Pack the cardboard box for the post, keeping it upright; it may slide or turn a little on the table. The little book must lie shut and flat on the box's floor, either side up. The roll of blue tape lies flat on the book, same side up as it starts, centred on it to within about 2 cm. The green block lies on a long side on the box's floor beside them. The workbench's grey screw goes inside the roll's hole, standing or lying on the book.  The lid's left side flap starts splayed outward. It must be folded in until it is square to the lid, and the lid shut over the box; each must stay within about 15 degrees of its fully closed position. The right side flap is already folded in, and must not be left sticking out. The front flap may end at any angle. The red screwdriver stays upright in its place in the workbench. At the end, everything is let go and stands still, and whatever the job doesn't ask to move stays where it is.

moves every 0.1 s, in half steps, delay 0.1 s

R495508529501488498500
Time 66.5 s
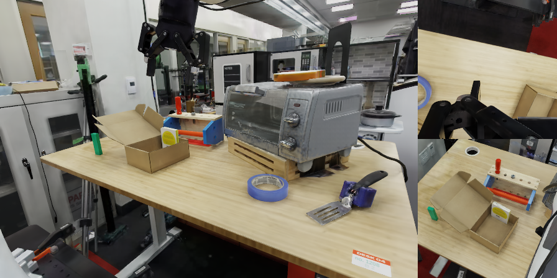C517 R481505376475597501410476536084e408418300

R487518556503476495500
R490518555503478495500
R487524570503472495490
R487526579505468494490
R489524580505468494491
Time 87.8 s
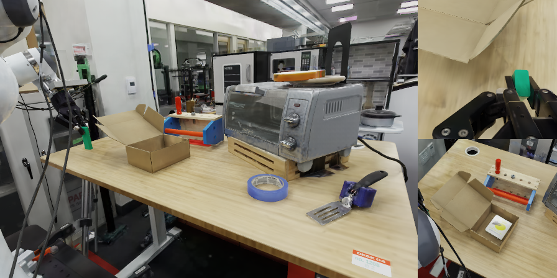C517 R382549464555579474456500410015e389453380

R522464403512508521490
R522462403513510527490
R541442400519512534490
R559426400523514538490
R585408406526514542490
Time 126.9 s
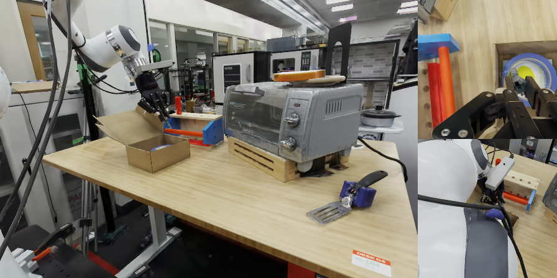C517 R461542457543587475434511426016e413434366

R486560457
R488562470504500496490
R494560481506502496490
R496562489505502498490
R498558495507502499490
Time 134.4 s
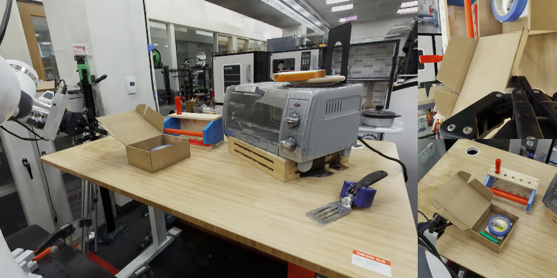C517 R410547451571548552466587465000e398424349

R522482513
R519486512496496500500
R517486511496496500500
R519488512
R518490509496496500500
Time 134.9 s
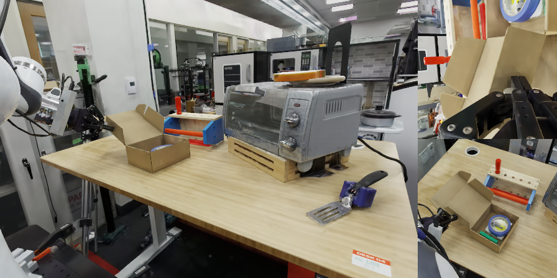C517 R414546454571548552466587465000e399424349

R513492504496496500500
R508492502496496500500
R504494500495498502500
R504494500495498502500
R505494498495498502500
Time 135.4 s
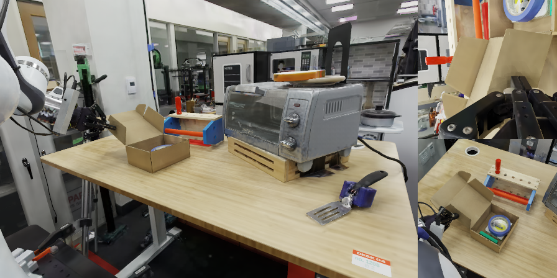C517 R415545455571548552466587465000e400424349

R506494496
R504494496
R501494494
R499498493
R497500492
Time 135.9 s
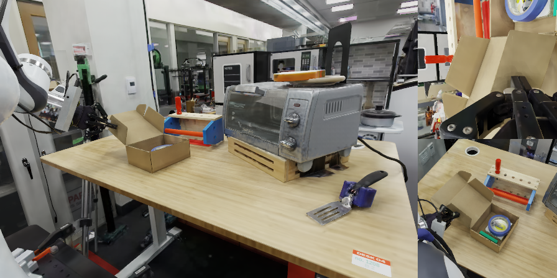C517 R416544456570549552467587463000e400424348

R498504490
R498504490
R500504491
R500500496
hold
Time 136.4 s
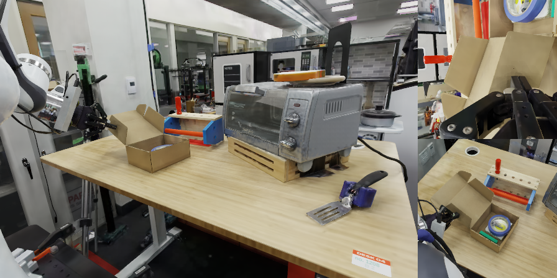C517 R416545455570550552466586463000e400424348

hold
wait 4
R490518484505500494500
R481536470511500487500
R474560480516500486500
R468578502520498483500
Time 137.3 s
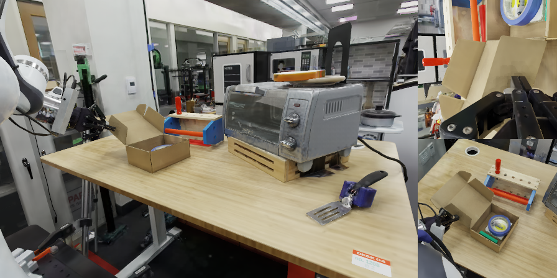C517 R414547451571547552468588464000e399425350

R478580531520498483500
R491576554517498484500
R511552572515498487500
R526532582513498491500
R533490564513498491500
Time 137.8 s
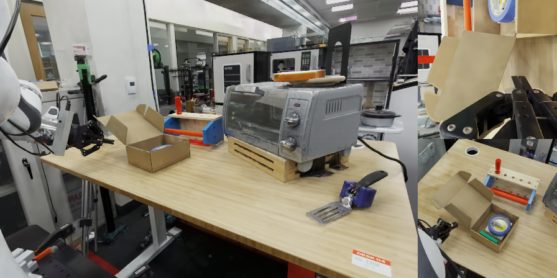C517 R413558453574540555473591469000e394431358

R538458541513498493500
R535436515510498494500
R534422499507498495500
R542416479504496497500
R551416465497496501500
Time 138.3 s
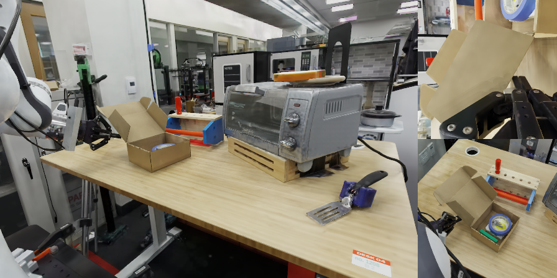C517 R419551457575536555475593473000e397429357

R560426456492496507500
R564438452487494512500
R572450451483494516500
R574458450479494519500
R574472450479494521500
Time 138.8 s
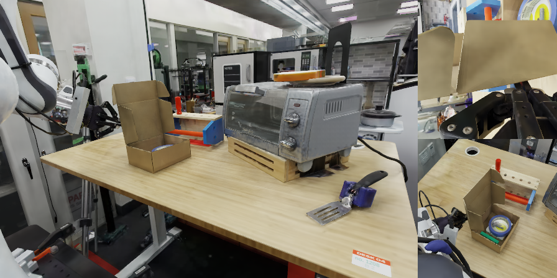C517 R429542450573544552469589467000e404422344

R575482448476496521500
R572500449475496523500
R572516451475498523500
R567532455478498522500
R565544459479498519500
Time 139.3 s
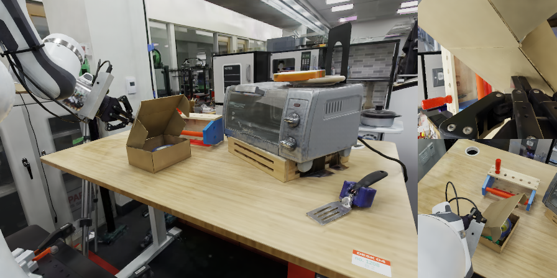C517 R443540441565561545458578454000e412418331

R557556466480498517500
R552564472484498514500
R544568484486498511500
R537570494487498509500
R530564502488498505500
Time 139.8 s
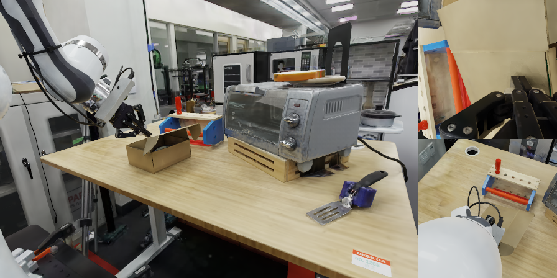C517 R452549434557572538450568447000e415418332

R528556512491496504500
R523538521495496502500
R522524522
R517484520494498504514
R513450515489498508509
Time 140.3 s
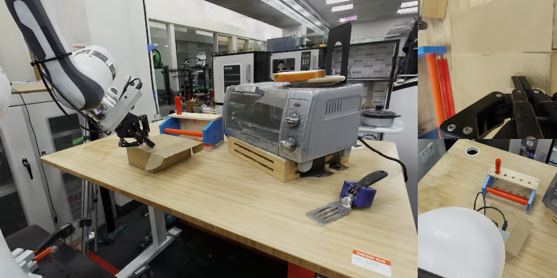C517 R454557432554577534447563443002e416419336

R507410508484498514540
R504376502482496518536
R501358494479496519540
R501352480477496520540
R498396477482498513540
